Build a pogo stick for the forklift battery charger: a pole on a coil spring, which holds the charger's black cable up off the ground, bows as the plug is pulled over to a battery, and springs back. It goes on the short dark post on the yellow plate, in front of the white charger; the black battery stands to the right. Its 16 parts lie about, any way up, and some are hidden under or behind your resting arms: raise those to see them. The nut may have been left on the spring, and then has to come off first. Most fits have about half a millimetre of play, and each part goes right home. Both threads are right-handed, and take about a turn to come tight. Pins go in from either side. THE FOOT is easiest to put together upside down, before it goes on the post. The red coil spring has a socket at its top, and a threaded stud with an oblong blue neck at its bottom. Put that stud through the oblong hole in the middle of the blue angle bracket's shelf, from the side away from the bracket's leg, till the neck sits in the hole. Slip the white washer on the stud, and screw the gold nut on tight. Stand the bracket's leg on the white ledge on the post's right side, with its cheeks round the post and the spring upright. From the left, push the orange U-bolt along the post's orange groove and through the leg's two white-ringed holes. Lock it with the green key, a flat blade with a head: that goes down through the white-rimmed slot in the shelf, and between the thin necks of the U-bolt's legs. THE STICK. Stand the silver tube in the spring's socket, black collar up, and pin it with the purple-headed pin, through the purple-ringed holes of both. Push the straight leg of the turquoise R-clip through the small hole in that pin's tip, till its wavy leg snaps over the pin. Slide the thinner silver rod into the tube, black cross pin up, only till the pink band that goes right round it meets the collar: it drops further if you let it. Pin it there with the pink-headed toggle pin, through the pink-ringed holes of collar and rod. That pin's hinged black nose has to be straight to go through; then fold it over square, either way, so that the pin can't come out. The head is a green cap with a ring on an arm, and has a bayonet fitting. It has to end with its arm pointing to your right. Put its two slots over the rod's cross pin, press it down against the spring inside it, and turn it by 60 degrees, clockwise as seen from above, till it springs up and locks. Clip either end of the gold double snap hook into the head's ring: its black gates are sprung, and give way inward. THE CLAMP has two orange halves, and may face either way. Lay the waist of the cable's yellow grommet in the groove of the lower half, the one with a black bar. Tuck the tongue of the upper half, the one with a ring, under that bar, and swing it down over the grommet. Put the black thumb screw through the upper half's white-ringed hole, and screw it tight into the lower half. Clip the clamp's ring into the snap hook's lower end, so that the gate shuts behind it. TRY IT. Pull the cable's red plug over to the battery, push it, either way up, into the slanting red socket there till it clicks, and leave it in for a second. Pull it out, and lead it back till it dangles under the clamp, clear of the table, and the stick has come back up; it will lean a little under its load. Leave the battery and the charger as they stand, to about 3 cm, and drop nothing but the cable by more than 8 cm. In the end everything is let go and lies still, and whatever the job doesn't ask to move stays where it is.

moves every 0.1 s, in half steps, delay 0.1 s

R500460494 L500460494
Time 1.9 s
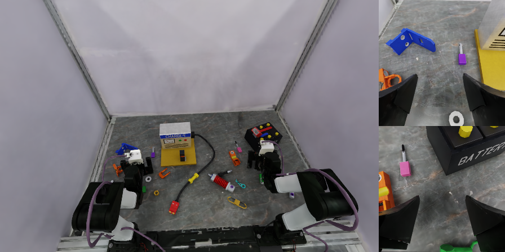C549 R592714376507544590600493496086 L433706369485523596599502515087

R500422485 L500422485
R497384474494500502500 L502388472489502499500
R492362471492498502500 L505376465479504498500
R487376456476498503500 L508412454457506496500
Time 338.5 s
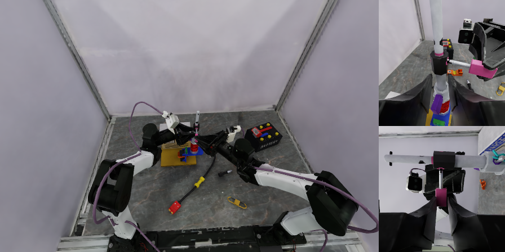C549 R508653366428497569497600500019 L506659380594487532532500405031

R486502496498492501490 L503512497
R489500497498492501490 L500504500
R491500498 L500504500
R494500500 L500504500
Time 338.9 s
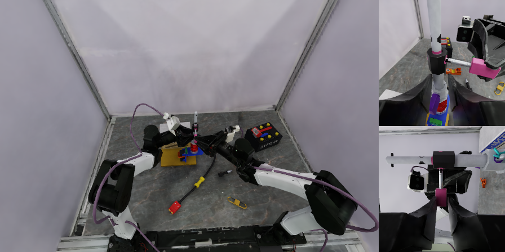C549 R507653365426497567496600501019 L506661379594488532532499405031

R496500501
hold
hold
hold
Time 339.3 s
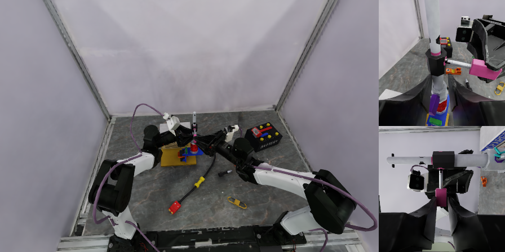C549 R506653365425497566496600500019 L506661379594488532533499405031

hold
hold
R501500502500500494490
R501500504500500492490
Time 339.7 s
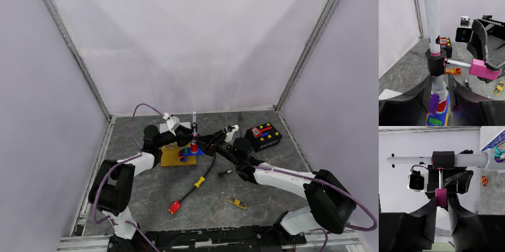C549 R506653365425497566496600500019 L506661379594488532532498405031

R502502506501500487490
R504502505502500485490
R503502503503500482490
R503502503505502480490
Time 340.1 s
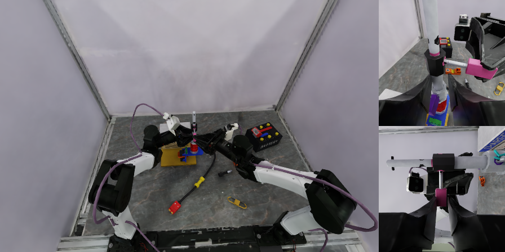C549 R506653367425501566499600498019 L506661379594488533533498406031

R505502503505502480490
R507504502505502480490
R507504502505502480490
R507504504505502480490 L501502498
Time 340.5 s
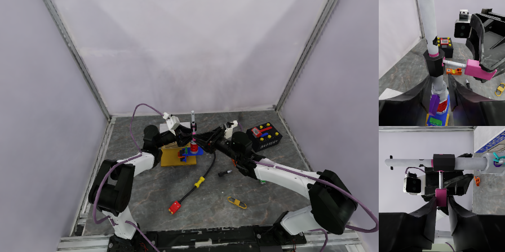C549 R505653367424506565506600498019 L506661380593488534534498406031

R509502502504502484490 L501502498
R509502502505502488490 L503502495
R511504501504502491490 L503502495
R511502501504502493490 L503502495
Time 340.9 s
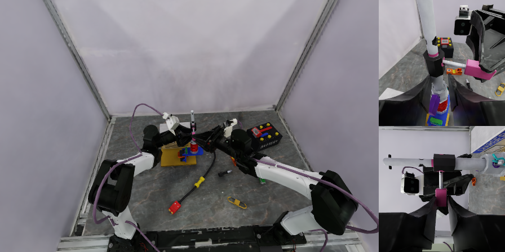C549 R505653367424509565511599498019 L506661380593488534534498406031

R511502501504504493490 L503502495
R509502502503504495490 L503502497
R507502502
R506502505
